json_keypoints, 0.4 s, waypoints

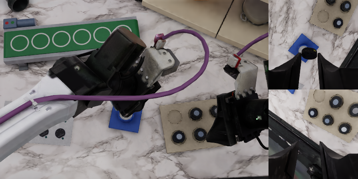R 204 -166 130, 19 58 -79, 44 -77 -46, 43. L 272 10 128, 23 -54 -81, -85 -52 11, 29. Camera 23 18 853, 35 0 -94, 3 -100 1
{"right": {"points": [181.4, -235.6, 224.6, 190.4, -141.6, 144.2, 217.9, -190.4, 115.0]}, "left": {"points": [244.7, 74.1, 225.6, 251.0, -3.2, 130.8, 292.5, 22.5, 125.3]}}

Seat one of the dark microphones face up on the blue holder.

{"right": {"points": [149.0, -223.5, 230.1, 163.8, -164.6, 121.8, 194.8, -220.0, 114.8]}, "left": {"points": [259.2, 49.7, 213.3, 261.9, 22.6, 96.0, 276.7, 36.1, 95.0]}}
